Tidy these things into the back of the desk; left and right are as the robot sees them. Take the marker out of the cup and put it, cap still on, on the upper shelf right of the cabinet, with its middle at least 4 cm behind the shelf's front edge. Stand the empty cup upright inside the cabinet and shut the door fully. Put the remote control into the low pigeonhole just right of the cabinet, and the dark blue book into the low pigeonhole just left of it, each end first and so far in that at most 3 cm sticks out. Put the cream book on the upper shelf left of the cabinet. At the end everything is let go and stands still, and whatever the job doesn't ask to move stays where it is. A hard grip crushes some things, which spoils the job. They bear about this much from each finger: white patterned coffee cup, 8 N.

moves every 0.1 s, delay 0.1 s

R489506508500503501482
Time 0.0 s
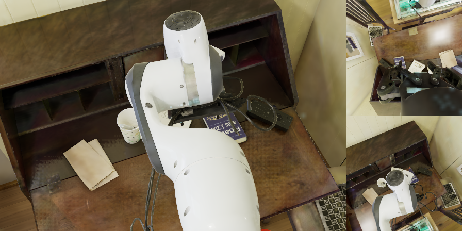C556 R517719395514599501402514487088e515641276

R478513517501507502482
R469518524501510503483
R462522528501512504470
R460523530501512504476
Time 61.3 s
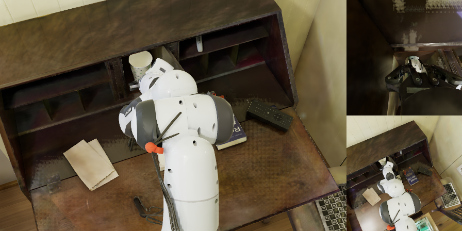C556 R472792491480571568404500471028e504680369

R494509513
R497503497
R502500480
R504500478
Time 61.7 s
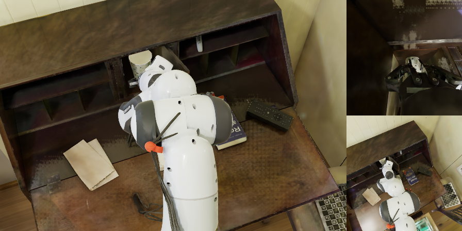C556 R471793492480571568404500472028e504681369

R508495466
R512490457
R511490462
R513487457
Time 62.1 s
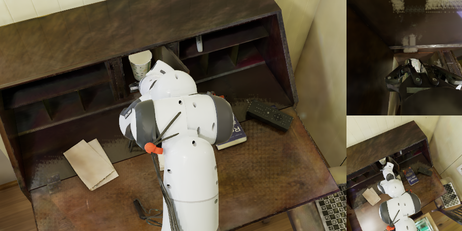C556 R473792485480570568404500472028e505677367

R515483453
R512486459
R512483457
R511481458
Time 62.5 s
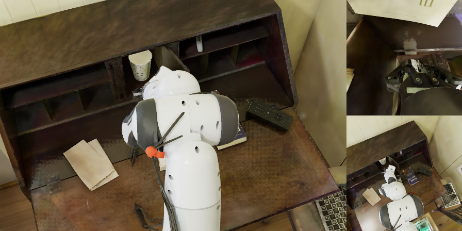C556 R477788475481571568404500472028e506670362

R510481459498498500500
R507485467
R506486470
R504488473
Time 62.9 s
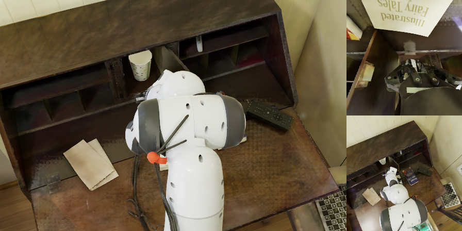C556 R480784468481571567404501472028e508664357

R503489474
R502490476
R501490479
R501491481
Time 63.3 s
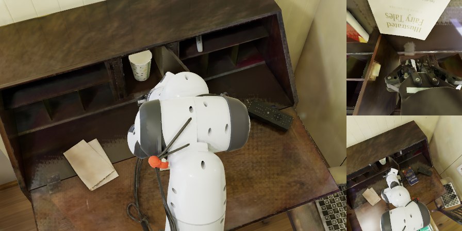C556 R481782464481572567404501472028e509661354

R500491482
R501491483
R500492484
R499493486
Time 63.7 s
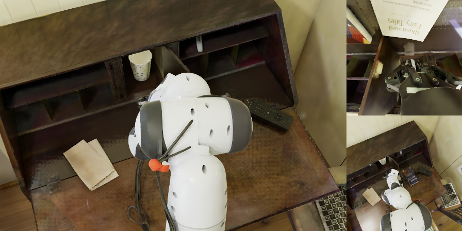C556 R482781462481572567404501472028e509659353

R498495488
R498496490
R497496492
R498496493
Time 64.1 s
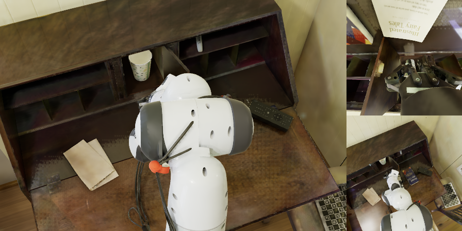C556 R482780461480572567404500471028e510658352

R497496493
R498497493
R499498495
R500499497
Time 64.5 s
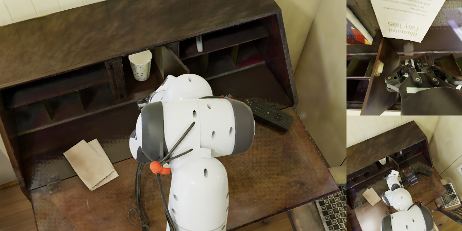C556 R481779459479572567404500471028e510658351

hold
hold
hold
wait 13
R510497491501498500488
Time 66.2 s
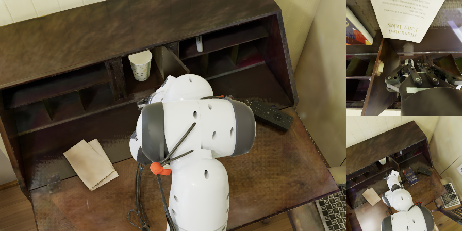C556 R482779458479572567404500471028e511657350

R520494481503497501488
R530491470504497501490
R527493472503498501500
R528491468503498501484
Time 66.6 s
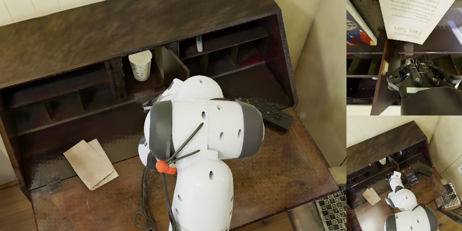C556 R489778454476569569405500467015e516657349

R527488468503498501484
R531485465504498502486
R525488472502498501500
R531490480502499500500
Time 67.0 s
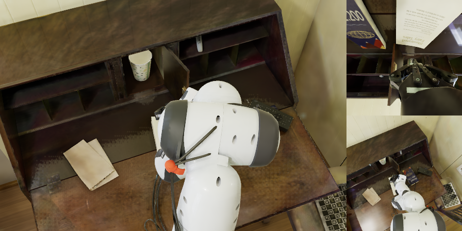C556 R497776446473566571406499465000e522655346

R536491489502499500500
R536491495e525498488
R541493503e529501490
R543494512
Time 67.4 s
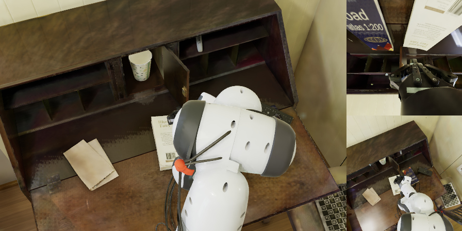C556 R507774444472564571407500464000e528655343

R538497517
R537501525
R535503531
R527504529
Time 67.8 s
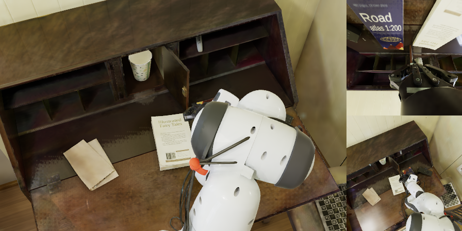C556 R518772447473564572407500464000e536656342

R513505534e525518509
R499505538e518519512
R484505540
R477504540
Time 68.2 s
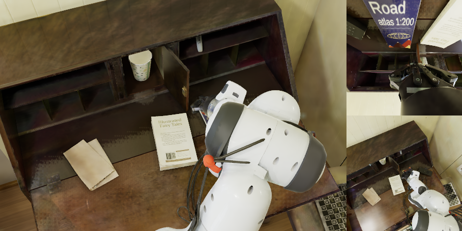C556 R521772455472564572407500464000e540660343

R473504526
R470505513
R468506500
R468505490
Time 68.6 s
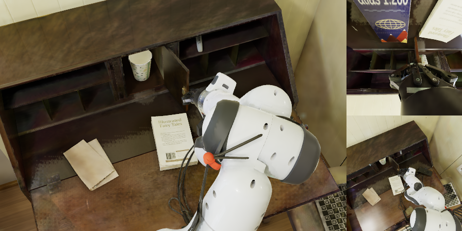C556 R512773461471564572407498464000e538661347

R464503485
R463500482
R460497484500501497500
R458496487500501496500
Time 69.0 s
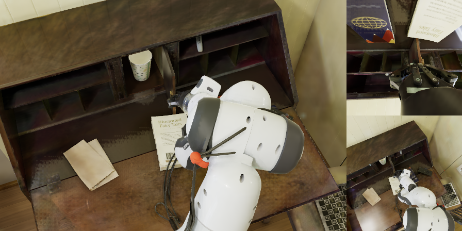C556 R497775459470564571407497464000e529660349

R470495491500501496500
R470496496500501496500
R470496500501502496500
R478498501501502496500
